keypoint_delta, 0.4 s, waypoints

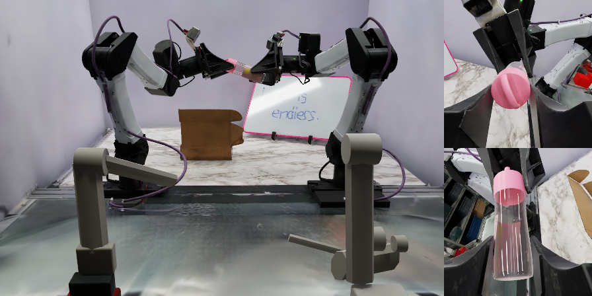R 101 145 1288, -100 -2 -5, -5 66 75, 41. L 19 123 1295, 95 -30 10, 1 -30 -95, 42. Camera 461, 0 29 96, 100 0 0

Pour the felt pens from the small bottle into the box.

R492492487495542561505474507 L505499486500526583496510497
